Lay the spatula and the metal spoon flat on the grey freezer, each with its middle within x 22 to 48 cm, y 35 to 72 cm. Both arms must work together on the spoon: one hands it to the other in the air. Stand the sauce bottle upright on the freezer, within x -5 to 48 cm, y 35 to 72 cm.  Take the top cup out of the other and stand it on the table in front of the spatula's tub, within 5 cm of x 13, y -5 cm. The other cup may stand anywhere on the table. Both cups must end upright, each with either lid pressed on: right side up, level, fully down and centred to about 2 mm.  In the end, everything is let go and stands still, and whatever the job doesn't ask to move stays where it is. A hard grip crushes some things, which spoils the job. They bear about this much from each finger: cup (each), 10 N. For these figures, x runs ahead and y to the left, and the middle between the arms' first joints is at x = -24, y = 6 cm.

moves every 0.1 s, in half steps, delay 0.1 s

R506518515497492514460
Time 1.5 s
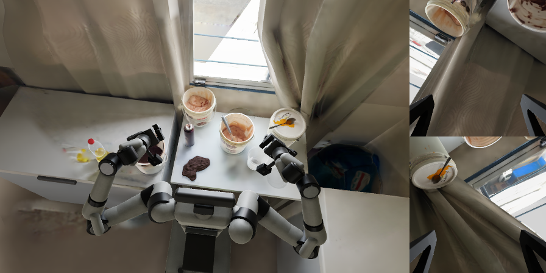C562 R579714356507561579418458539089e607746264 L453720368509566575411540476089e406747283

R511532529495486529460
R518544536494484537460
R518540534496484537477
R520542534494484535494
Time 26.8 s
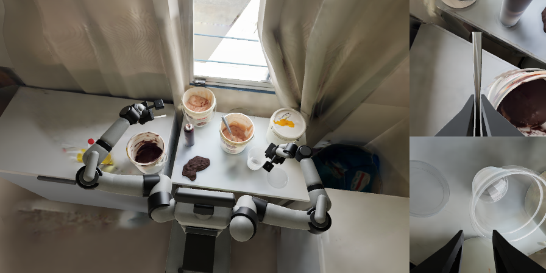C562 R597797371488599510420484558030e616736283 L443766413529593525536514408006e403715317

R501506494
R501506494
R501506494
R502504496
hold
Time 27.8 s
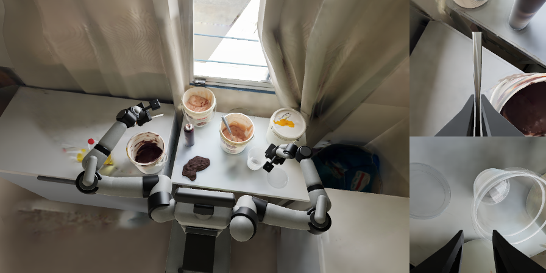C562 R597798371488599510421484559030e616736283 L436770414532588535549516415006e402724313

L447522514516468478494
L449518513516468478494
L447518514516468476494
L447520514516468476494
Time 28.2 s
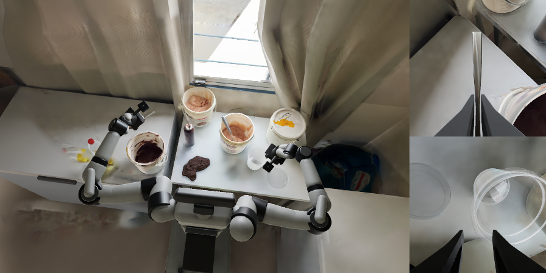C562 R597798371488599510421484559030e616736283 L426774417533578553569518430006e401737306

L447520516516468476494
L451526513516470476494
L449526513514468476494
L447528514512468477494
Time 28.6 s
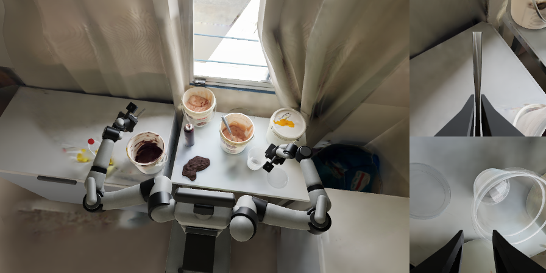C562 R597798371488599510421484559030e616736283 L415779420530567568585513449006e402746301

L447532516510468477494
L448526522510466477494
L448530522505464475494
L448534522501464476494
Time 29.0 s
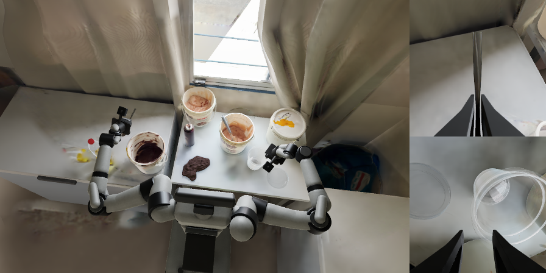C562 R597798371488599509421484559030e616736283 L405788422522561576596501472006e405753301

L450538523498466478494
L454538525496468478494
L459540526492468479494
L460544524488470477494
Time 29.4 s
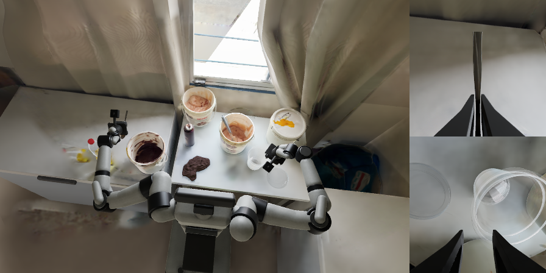C562 R597798371488599509421484559030e616736283 L395800425512563577599486496006e407756306

L480520518492482485494
L478518518491482487494
L474540521486478481494
L478528516490482485494
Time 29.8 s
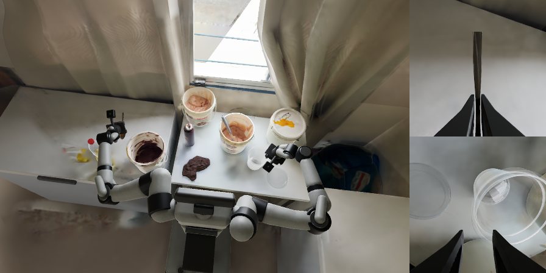C562 R597798371488599509421484559030e616736283 L389809428508569572596476513006e410756315

L482528516490482485494
L476544519486478483494
L476532519491482487494
L494526517497492492494
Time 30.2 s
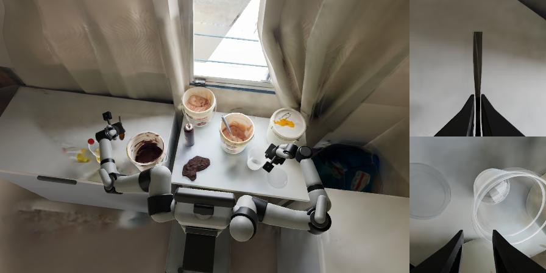C562 R597798371488599509421484559030e616736283 L384819429505576565590469529006e415755325

L500526516499496494494
L495532511499494494494
L497522506
L501512510
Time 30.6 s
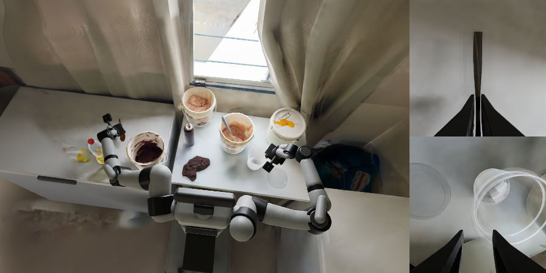C562 R597798371488599509421484559030e616736283 L383825429506577564588467533006e419753332

L499510510
L499514506
L501512506
L503508508
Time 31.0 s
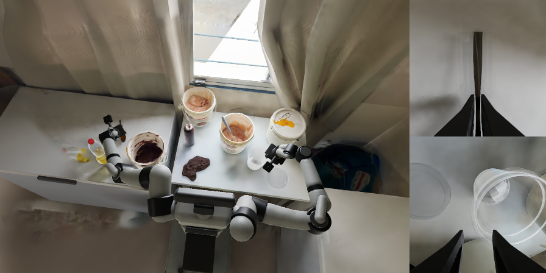C562 R597798371488599509421484559030e616736283 L383829430506577564589467532006e421753335

L501504508
L501506506
L500508504
L501502506
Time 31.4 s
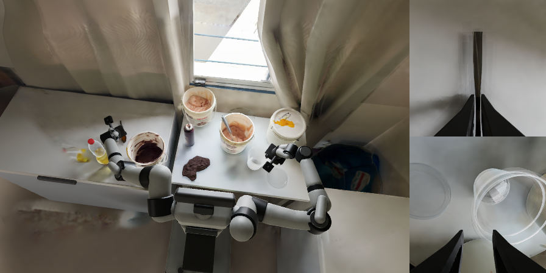C562 R597798371488599509421484559030e616736283 L383831430506577564589467532006e423752337

L501496506
L503496506
L498496504
L498494504
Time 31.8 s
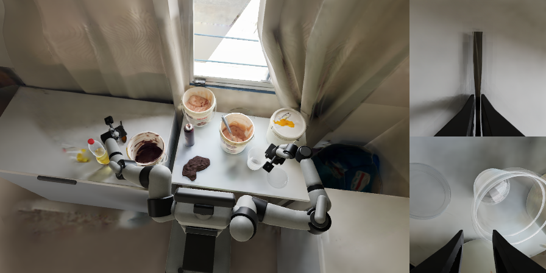C562 R597798371488599509421484559030e616736283 L383831430506576564589467532006e423751338

L500496504
L498496502
L498498502
hold
hold
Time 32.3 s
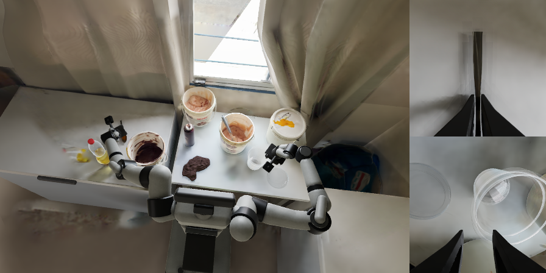C562 R597798371488599509421484559030e616736283 L384831431506576565589466532006e423751338

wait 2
R502518500
R502534500
R500532498
R496524502
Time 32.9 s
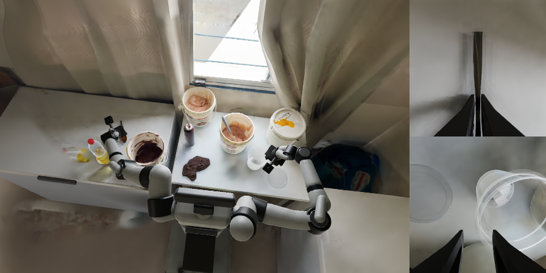C562 R597803369488599508421485559030e616736284 L383831431506576565588466532006e423751338

R497520508
R496522504
R498514504
R499510506
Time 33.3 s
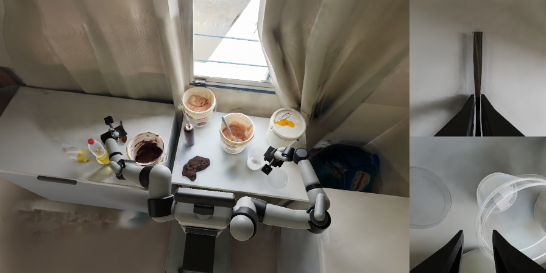C562 R597806370487599508421485559030e616736285 L383831431506576565589466532006e423751338

R497512506
R496516504e507484511
R496516502e507482511
R492490519506498499500
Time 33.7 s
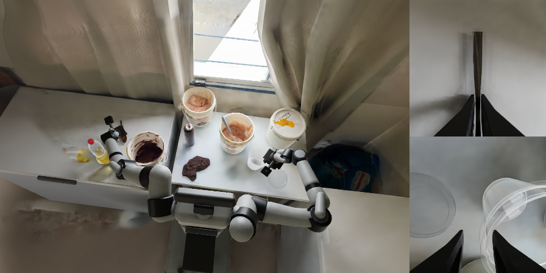C562 R597814366487599503421488560030e616734286 L383831431506576565589466532006e424751338

R500472534512498499495
R497490512506498499495
R496498504502498500495
R496498502502500500495
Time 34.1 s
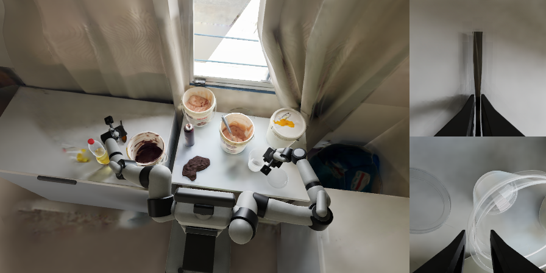C562 R597810370488599508421485560025e617733287 L383831431506576565589466532006e424751338

R496496504502500500495
R496498504502498500495
R498498504502498500495
R498498502500500500495
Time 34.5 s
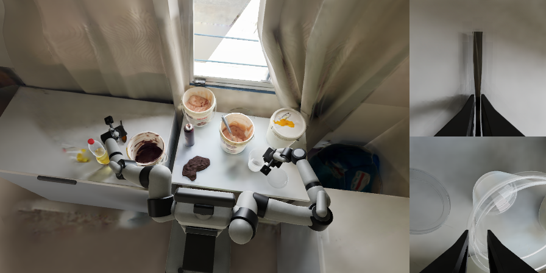C562 R597810371488599509421485559017e617733287 L383831431506576565589466532006e424751338

R498498502500500500495
R500498502500500500495
R500498500500500500495
hold
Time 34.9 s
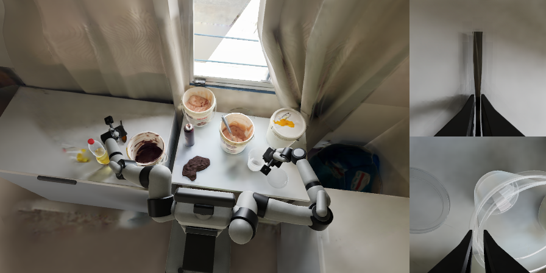C562 R597810371488599509421485559010e617733287 L383831431506576565589466532006e424751338

hold
hold
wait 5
R500470500 L500498500500500500536
R500440500 L500500500500500500536
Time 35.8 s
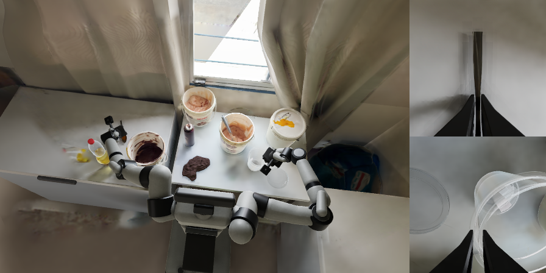C562 R597809370488599508421486560010e617734286 L383831431506576565588466532013e424751338

R501422506 L498502498498500500528
R503422506 L498502498498500500508
R502426500 L500504496
R502428500 L499506494e497506494
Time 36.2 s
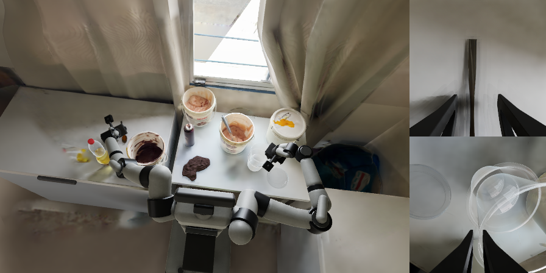C562 R597793371488599508422485560010e616736283 L384830432506576565589466531040e423751338

R488436499502490500500 L500476498
R476444499502482500500 L498448500
R461468494500470498500 L498430504498504502500
R453488495500464496500 L499428506498506504500
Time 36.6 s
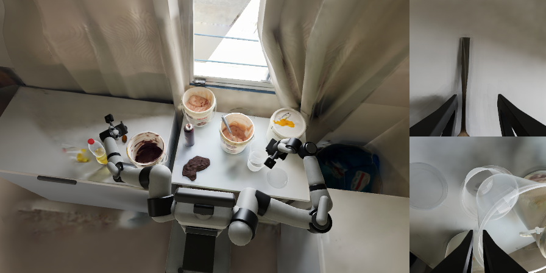C562 R592782370487599508415484551010e616734285 L385824431507577564589466531040e420752334

R445498492500460498500 L523446506498516502500
R445502492498462500500 L536464500494522503500
R449506493498466498500 L548472499492528503500
R451510495500470498500 L559476502492530503500
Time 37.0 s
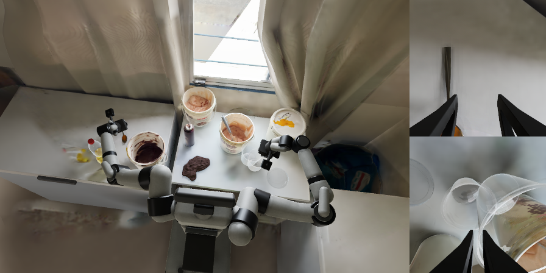C562 R581782369485599504405484528010e617726290 L392817431515579559592468520040e416749331

R455518495500476498500 L557472502492530503500
R459522496498480498500 L553464507494532503500
R459530496498488498500 L553462509494532505500
R464536500498494498500e492496523 L555464506494530505500
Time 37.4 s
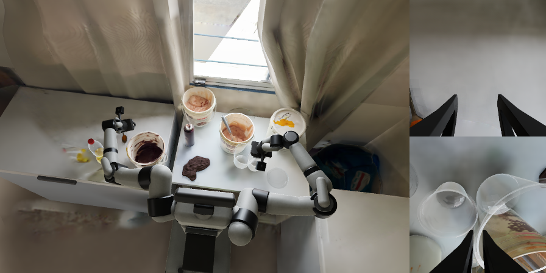C562 R572785369485599503402485514010e616720296 L404814431526583549595469502040e416745332

R466544500e494504521 L557464506494530503500
R468552501498504500500 L555466506494532503500
R470554503498508500500 L553464507496532504500
R466548502498508500500 L557460510498530504500
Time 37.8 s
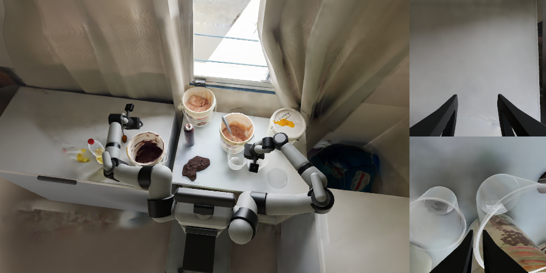C562 R565793369485599502403484516010e615719300 L416811430534586538594470483040e416740335

R470550503500508500500 L559462508498530504500
R468550503500506500500 L557464506498532504500
R470550503498506500500e486480540 L559464506499532506500
R470550503498506498500e484474544 L561462508501532506500
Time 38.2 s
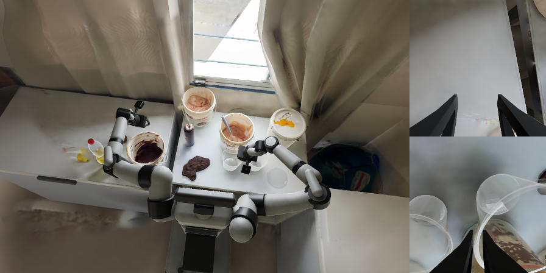C562 R558803370484599503404484522010e613719305 L427807429538588528589473464040e417736337

R482546502 L565460509503532506491e509488511
R486544503500502500500 L563460509505532506491e509488511
R494546499 L563464506505532506495
R500542502e485484532 L561464506505534508500
